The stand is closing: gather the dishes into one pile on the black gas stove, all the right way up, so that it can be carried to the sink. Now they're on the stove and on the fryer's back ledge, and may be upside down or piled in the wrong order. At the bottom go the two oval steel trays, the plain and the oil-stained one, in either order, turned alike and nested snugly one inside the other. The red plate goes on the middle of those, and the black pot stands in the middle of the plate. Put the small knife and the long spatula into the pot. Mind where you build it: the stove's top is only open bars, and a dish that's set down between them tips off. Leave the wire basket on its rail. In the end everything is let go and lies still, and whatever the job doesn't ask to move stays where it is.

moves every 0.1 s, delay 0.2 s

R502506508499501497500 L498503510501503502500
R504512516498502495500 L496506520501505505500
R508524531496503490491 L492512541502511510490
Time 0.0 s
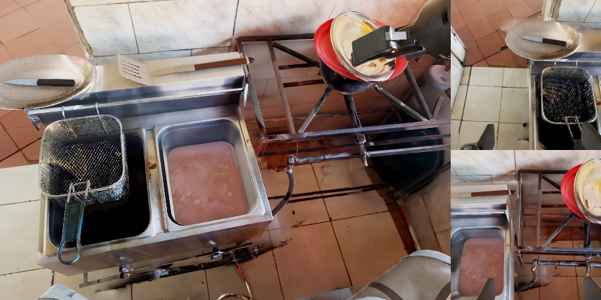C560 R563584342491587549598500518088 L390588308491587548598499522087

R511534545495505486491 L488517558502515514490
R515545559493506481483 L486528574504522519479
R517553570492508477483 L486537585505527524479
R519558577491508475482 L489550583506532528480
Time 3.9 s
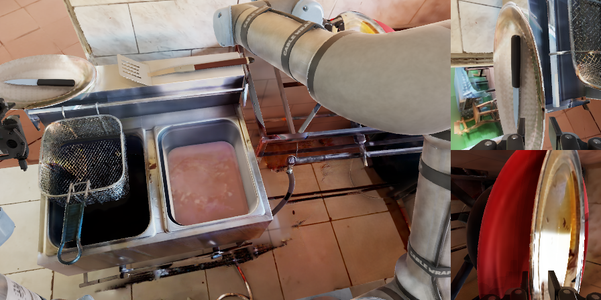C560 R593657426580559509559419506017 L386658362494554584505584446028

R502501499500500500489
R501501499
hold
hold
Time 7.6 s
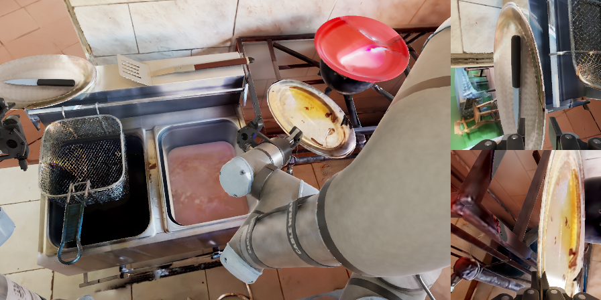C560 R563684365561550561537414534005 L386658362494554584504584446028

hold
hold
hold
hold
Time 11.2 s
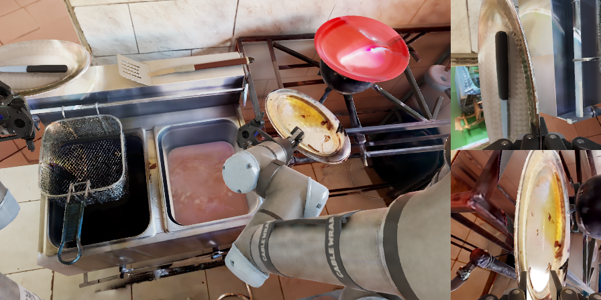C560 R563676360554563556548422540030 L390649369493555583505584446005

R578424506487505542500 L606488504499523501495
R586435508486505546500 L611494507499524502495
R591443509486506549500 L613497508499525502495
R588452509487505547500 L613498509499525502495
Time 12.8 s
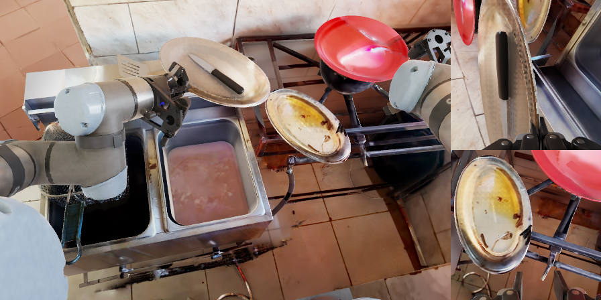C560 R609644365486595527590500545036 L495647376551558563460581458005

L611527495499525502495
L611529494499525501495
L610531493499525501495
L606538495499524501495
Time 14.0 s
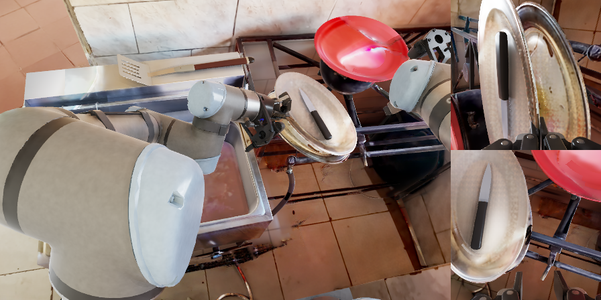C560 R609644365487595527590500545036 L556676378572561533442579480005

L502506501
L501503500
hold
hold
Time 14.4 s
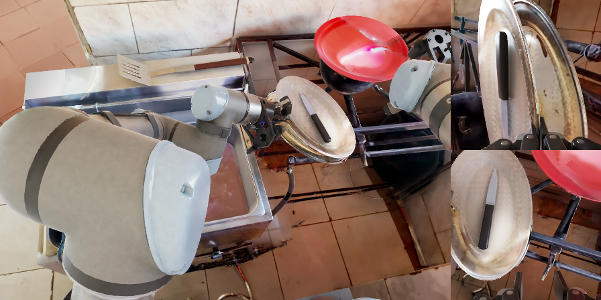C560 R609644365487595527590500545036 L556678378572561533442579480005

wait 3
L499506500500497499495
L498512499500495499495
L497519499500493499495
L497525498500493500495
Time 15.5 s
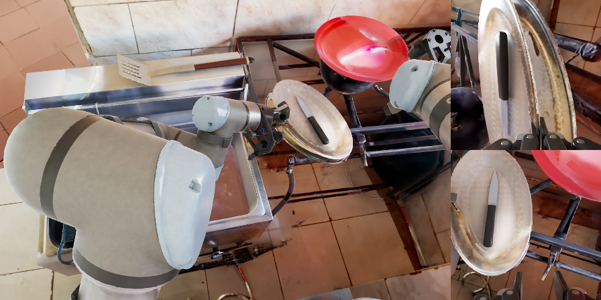C560 R609644365487595527590500545036 L556685378570560538444579477005

L500506499
L500504499
L500503499
L500502499
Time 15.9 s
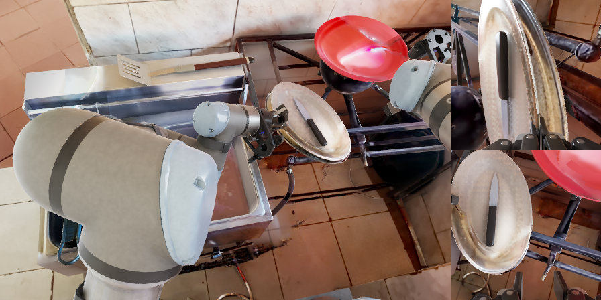C560 R609644365487595527590500545036 L556686378570560538444580476005

L499502499
hold
hold
hold
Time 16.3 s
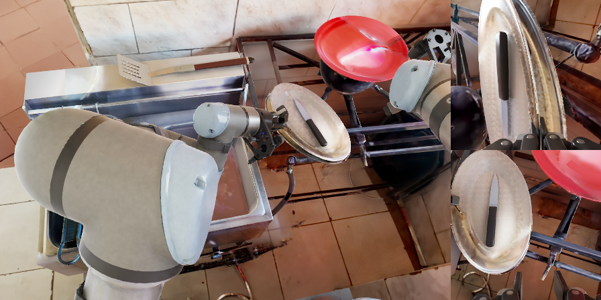C560 R609644365487595527590500545036 L556687378570560538444579476005

L501499501497500504514
L502497502495500509500
L497491499492500515513
L493481497491500520513
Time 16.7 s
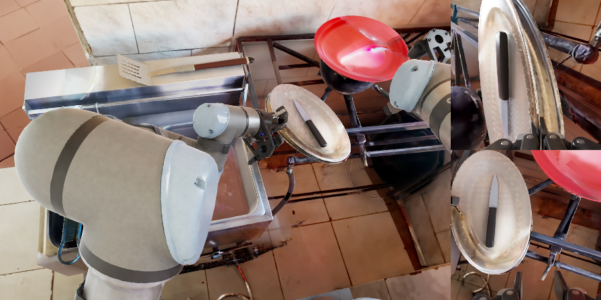C560 R609644365487595527590500545036 L555688377569562537443578474005

R493506502 L479465489492499517500
R486512503 L466451483494499513500
R471525506 L457442480496495505506
R458537507 L452440479498490498507
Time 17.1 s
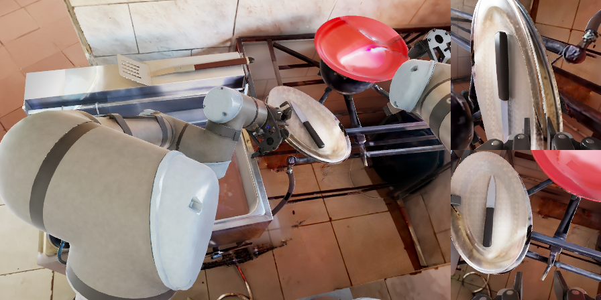C560 R607645365487595528590500544036 L552681375558575532432566468018

R445548509500499500500 L456448483499488494510
R435557511 L463457486500487493510
R435557511 L475470491500491494500
R437555510500498500500 L485480495501494496500
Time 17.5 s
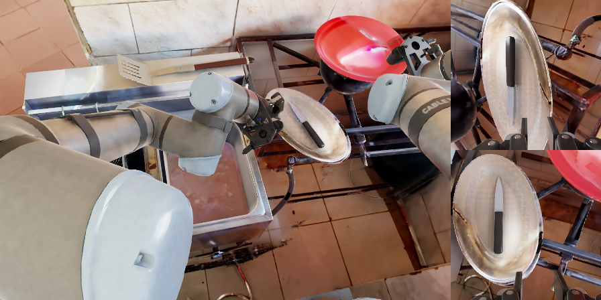C560 R598653367486595528589500545036 L542670371557574535436567463025

R448545508 L492488497501497498500
R459536506 L496492499
R473524503 L498495500
R483515501 L499496500
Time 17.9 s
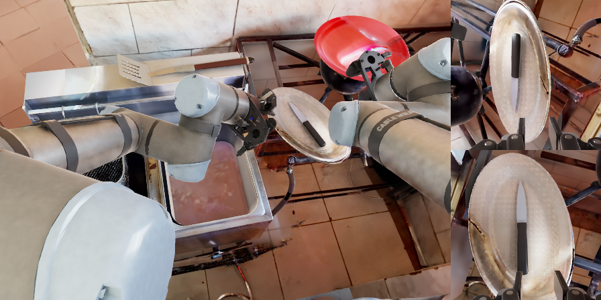C560 R584666370486595527589500546036 L539666370558572538440569460028

R491508500 L499497501
R495505500 L499498501
R498503500
R499502499
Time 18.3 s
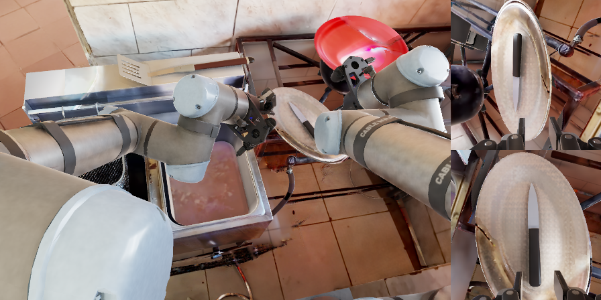C560 R580669370486595527589500546036 L538665370558572539440570460028

hold
hold
hold
hold
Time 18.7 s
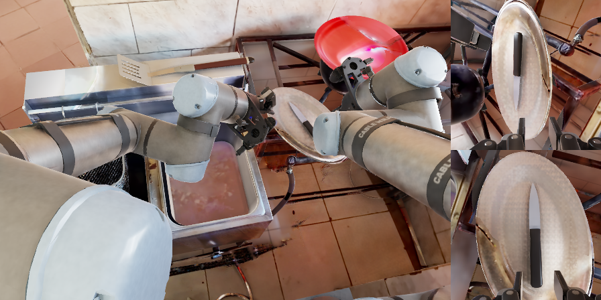C560 R579670370486595527589500546036 L538665370558572539440570460028

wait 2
R498510505
R497521509
R494540515498499499500
R492555521497499499500
R491557521497498499500
R492554521
R493543516
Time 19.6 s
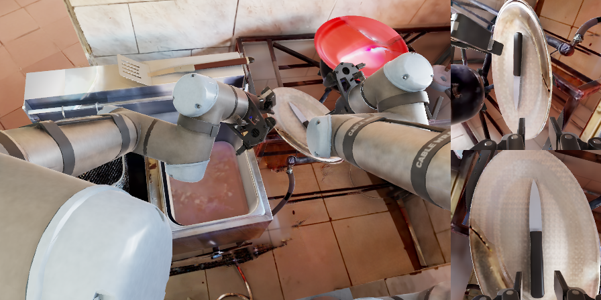C560 R578681374486596525588500547036 L538665370558572539440570460028

R495533512
R497522507
R498513505
R499507503500500500465
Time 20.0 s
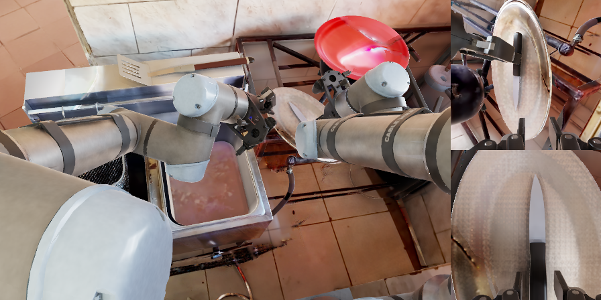C560 R577689377487596524588500548036 L538665370558572539440569460028

R499503502500500500465
R499501502500500500465
hold
R500500501500500500477
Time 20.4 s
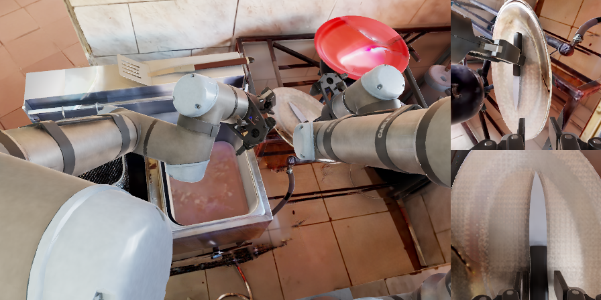C560 R576691377487596524588500548023 L538665370558572539440570460028

R500500501500500500482
R500500500500500500482
R500500500500500500482
hold
R502490500500501500490
R504480501
R507459502499503499490
R510442503498504499490
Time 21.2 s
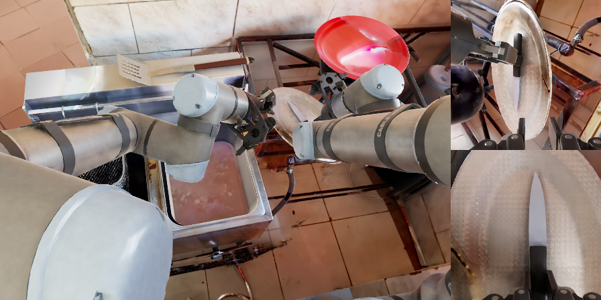C560 R576690378487596524588500548019 L538665370558572539440570460028

R513423504498505499490
R515409505497506500490
R519400505497507500490
R522395506496509500490
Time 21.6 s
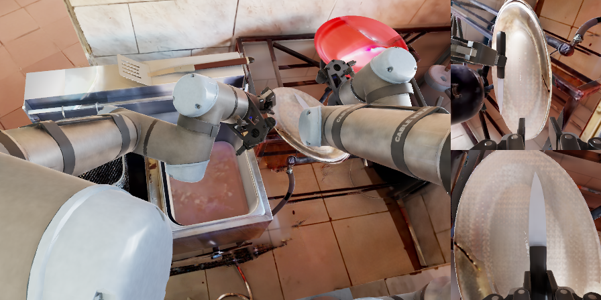C560 R579673379488597523590501544019 L538665370558572539440570460028

R532397509495512500490 L508497506500499499500
R541400512493516500490 L516495513
R557412517490522499490 L532490526501497498500
R570423521488527499490 L546486537502496497500
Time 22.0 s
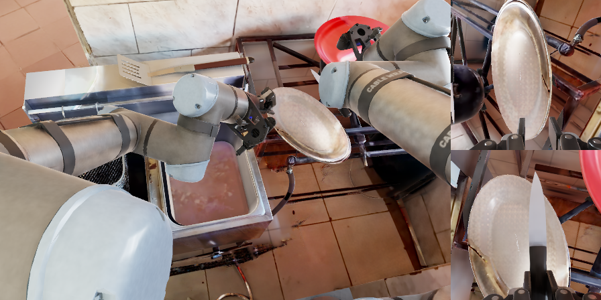C560 R584652381490597520593502537019 L539664371558572539441570460028

R583441526485532499490 L560481549503495496500
R591456529483536499490 L571478558503494495500
R597468531482538499490 L578476564504494495500
R600476532482539499490 L582475567504493495500
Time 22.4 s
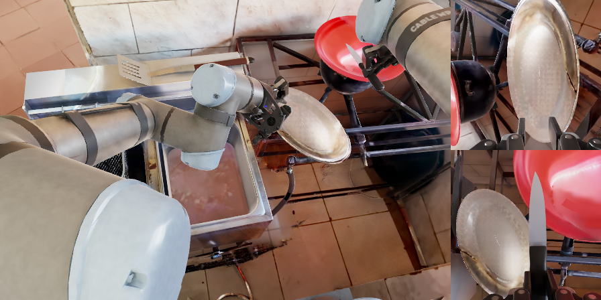C560 R604633388495599510599504511019 L552660382558569543445572459028

R594482530483537499490 L577476563504494495500
R587486527485534499490 L572478558503494495500
R570490521488527500490 L558482546503495496500
R555493516490522500490 L546486536502496497500
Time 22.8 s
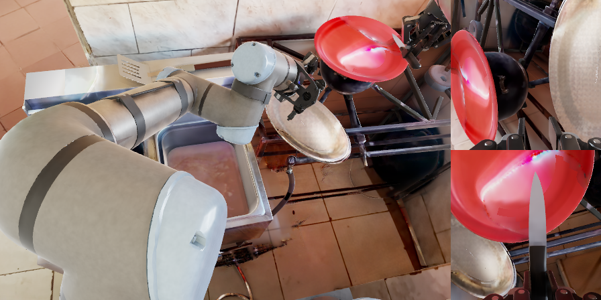C560 R624629396497600498598503483019 L569655396559565548449576459028

R537496510493514500490 L531491524501497498500
R523498506496509500490 L519495514
R513499503498505500490 L510498508
R506500501 L505500504
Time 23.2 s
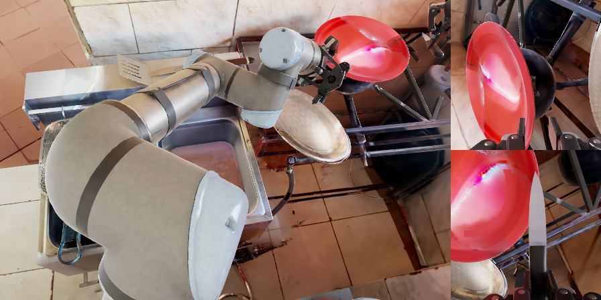C560 R636627400496600491594501466019 L579651405559563551452577458028

R503500500 L503501502
hold
hold
hold
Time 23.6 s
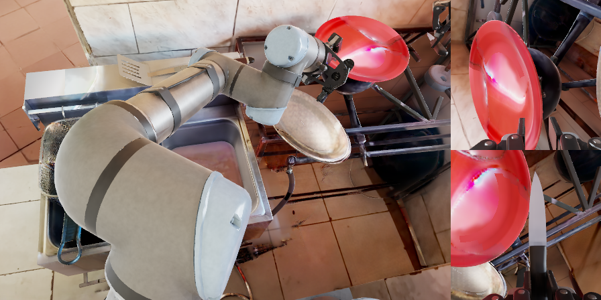C560 R638627400496599491593500464019 L580651406559563551453578458028

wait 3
L504507504
L509514508
L515522514
L519527518
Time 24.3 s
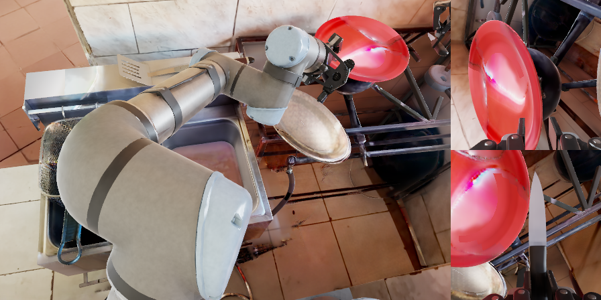C560 R638627400496599491593500464019 L581653406558563551453578458028

L519526518
L518523516
L516519514
L514516512
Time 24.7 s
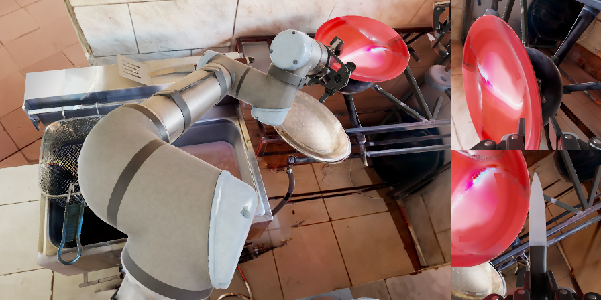C560 R638627400496599491593500464019 L585658410558563551453578458028

L510511509501500500472
L507507506501500500472
L504504503500500500472
L502502502
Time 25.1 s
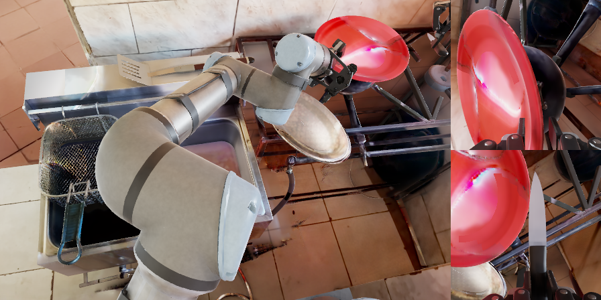C560 R638627400496599491593500464019 L588662413558563551453578458020

L501501501500500500486
L500501500500500500493
L500502500500500500493
L500501499500500500493
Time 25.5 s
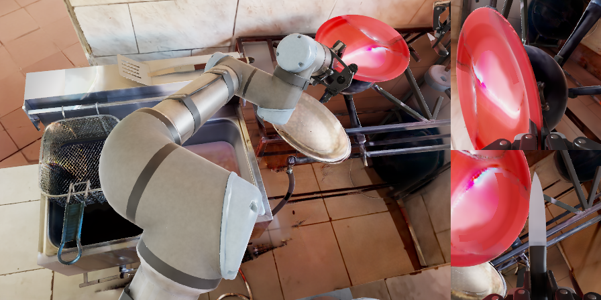C560 R638627400496599491593500464019 L589662413559563551453578458007

L500492499
L500482499
L493469490
L485457481
L469461461
L455470445
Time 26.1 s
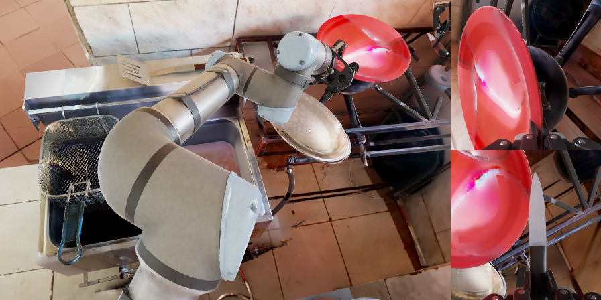C560 R638627400496599491593500464019 L588659412558563551453577458006

L444480432
L437487423
R493503507499500500490 L434491418500500499495
R487507513498500501490 L432493416
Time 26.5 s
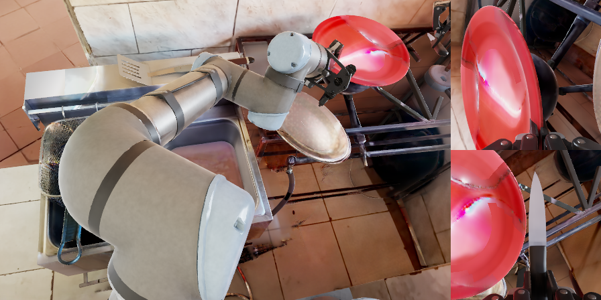C560 R638627400496599491593500464019 L578653399558563551453577458005

R473515527495500502490 L431494415
R461523539493500502490 L431495415500499499494
R448530551492500503490 L433503416
R439535560491500504490 L435510418
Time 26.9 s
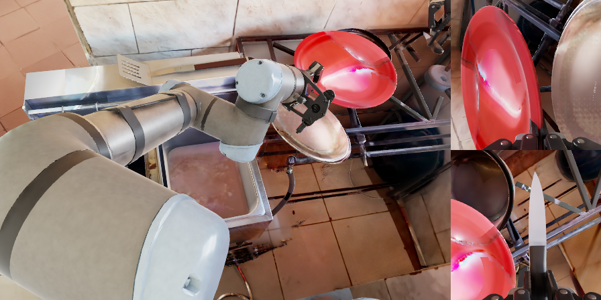C560 R632629405495599488593500464019 L560652376559563551453577457005

R438536560491500504490 L450535437
R439535558491500504490 L465557456500499499494
R450530548492500503490 L482568478
R460524538493500502490 L494573493
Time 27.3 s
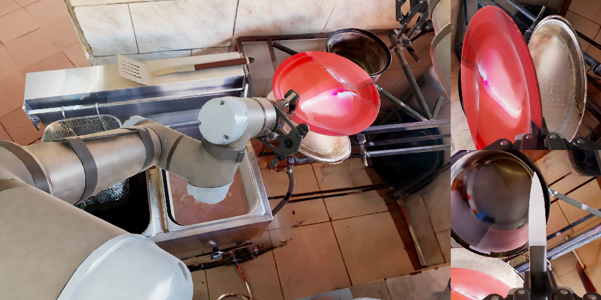C560 R618637419492598481593500464019 L548659360559563551454578457005

R473517525495500501490 L501562503
R484511515497500501490 L505549507
R491507508 L505532507
R495505504 L504518506
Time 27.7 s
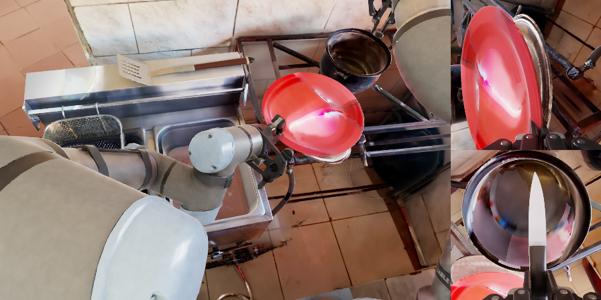C560 R610641427491597477593500464019 L547675360558563551454578457005

R498503502 L503508503
R499503501 L502503502
R499502500
hold
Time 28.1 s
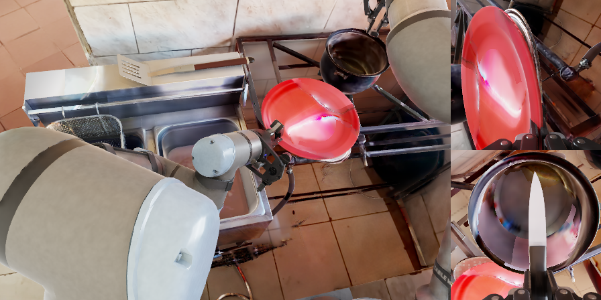C560 R610642427491597476593500464019 L548679361558563551454578457005

hold
hold
hold
hold
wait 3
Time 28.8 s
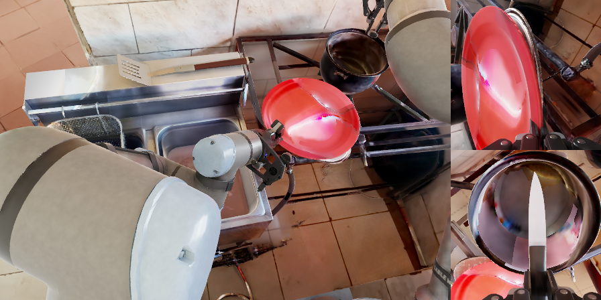C560 R609643427490597476593500464019 L548679361559563551454578457005

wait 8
R500509500 L502509503500499498495
R500518500 L504517506500498496495
R500536500 L505521506500498496495
R500552499 L504523505500498497495
R500569498 L502518504500499498516
R500582498 L501512502500500499516
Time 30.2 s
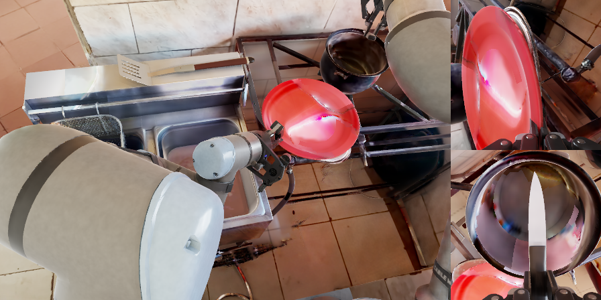C560 R610649427490597476593500464019 L549682362560561552457579456005

R499584497503499498490 L501507501500500499516
R499584497506499497490 L501504501500500499516
R499575496512500495490 L500503501500500500505
R498563496517500493490 L500502501
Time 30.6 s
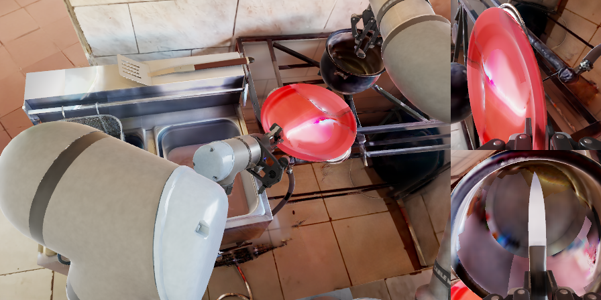C560 R610666427491597478593500464019 L549684362560561552458579456021

R499547497518500493490 L500502501
R499536496516500494490
R499524497512500496514
R499514498507500497513
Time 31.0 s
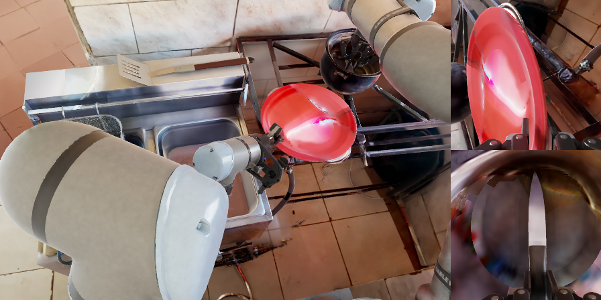C560 R609681427497600492593500464019 L549685362560561552458580456021

R499508498504500498513
R499504499502500499513
R499503499501500500510
R499502499
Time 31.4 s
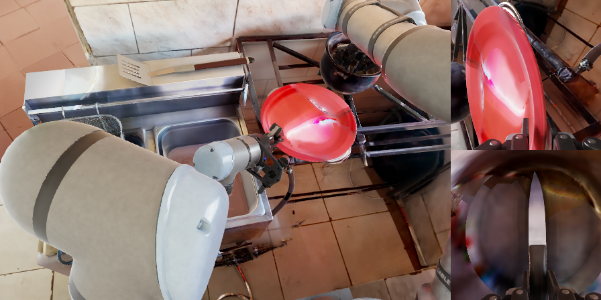C560 R609683426499600497593500464033 L549685363560561552458579456021

hold
hold
hold
hold
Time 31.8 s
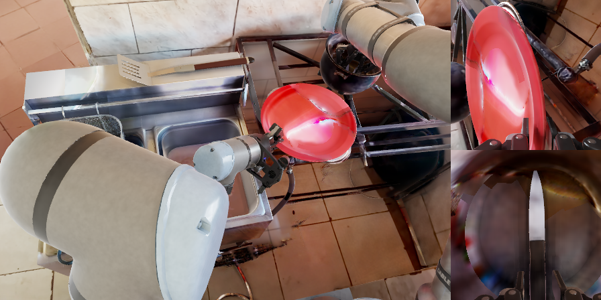C560 R609684426499600497593500464032 L549685363560561552458579456021

hold
R501489500 L493494494500500499510
R501478500 L487489488500500499510
R501456500 L477478482500499499512
R501437501 L470470479499499499512
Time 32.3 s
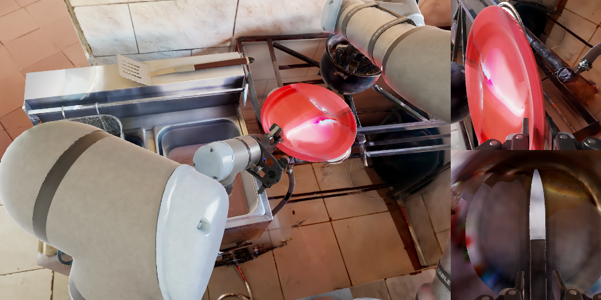C560 R609683426498600497593500464032 L549685362560561552458579456021

R502418499500503499505 L463454492494496498505
R503405496500507499505 L458441506489493497500
R506417488500520499506 L454430522483489496500
R510433481501531499506 L450423533479486495500
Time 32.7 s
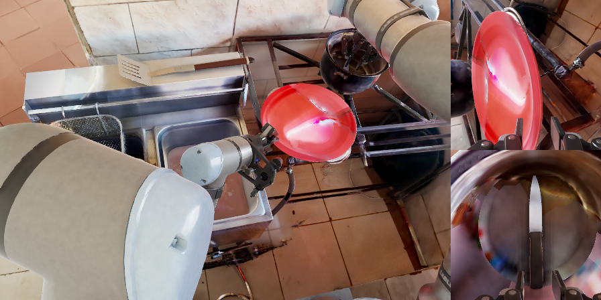C560 R609665426499600497593500462034 L540674359559562551460578452033

R513455475501541499500 L444425543475483494500
R515473471501548498500 L439427551472481493500
R516486468501551498500 L432441558468479492500
R516492468501553498500 L427454563465477491500
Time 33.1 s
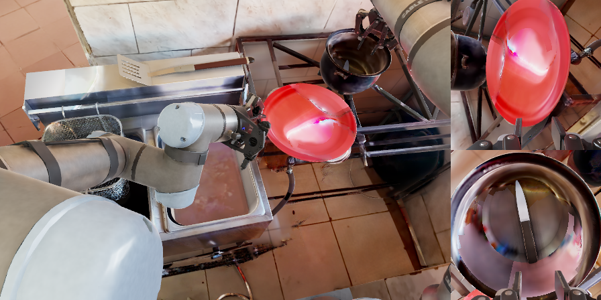C560 R611652422499600498580500440038 L529659367556568547470570435034

R515495470501550498500 L422471567463476491500
R514497472501546499500 L419484569461475490500
R512498478501537499500 L418493571461474490500
R510499482501529499500 L417501572460474490500
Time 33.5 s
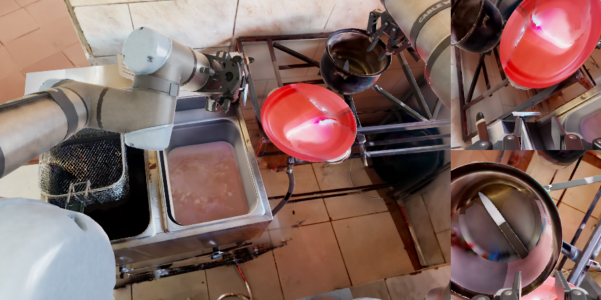C560 R615650413500600499545499410038 L509649385554577535491546412034

R507499488500519499500 L423504567463476491500
R505499493500512500500 L429505561466478492500
R503500496500507500500 L443505549472482493500
R502500498500503500500 L455504538478486495500
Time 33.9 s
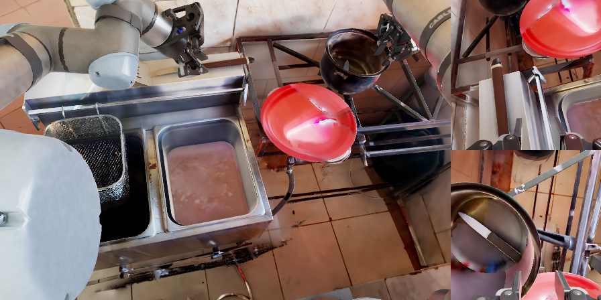C560 R617650410500600499527499404038 L490649401554581521513516402034

L470503525486490496500
L482502515491494498500
L490502509495497499500
L495502505
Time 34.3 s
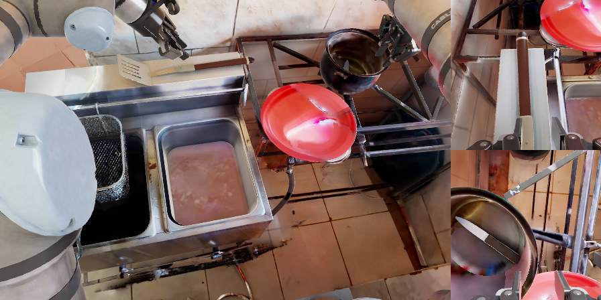C560 R617650410500600499525499403038 L482650408556582514522502402034

L497502503
L498501501
L499501501
hold
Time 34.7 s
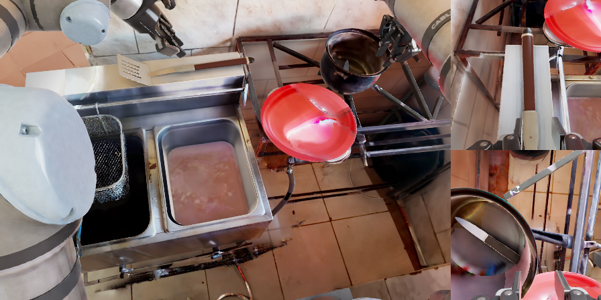C560 R617650410500600499525499403038 L481650409556582513523500403034

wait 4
R499511501
R499522501
R498538502
R498551502
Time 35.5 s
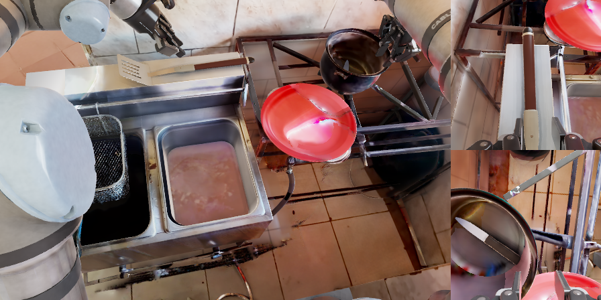C560 R617651410500600500525500403038 L481650409556582513523500403034

R498553501
R498551501
R498545500
R499539500
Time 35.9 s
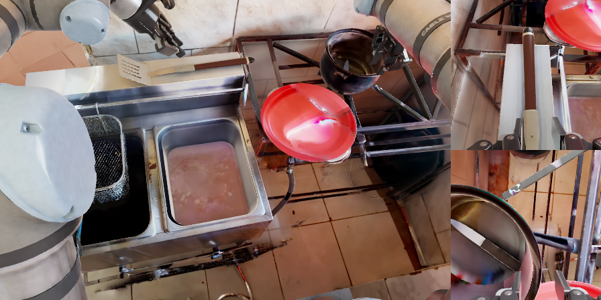C560 R617662410500600500525500403038 L481650409556582513523500403034

R499528500
R499519500
R499512500500501500463
R499507499500501500463
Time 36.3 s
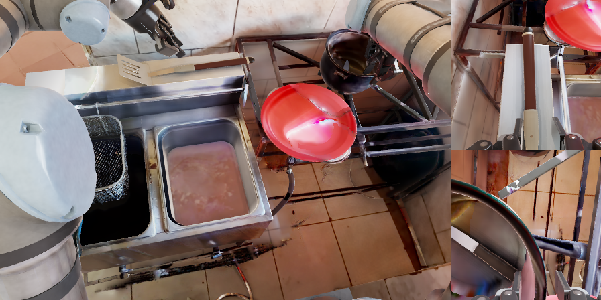C560 R617670410500600500525500403038 L481650409556582513523500403034

R499504499500501500463
hold
R500500500500500500475
R500498500500500500491
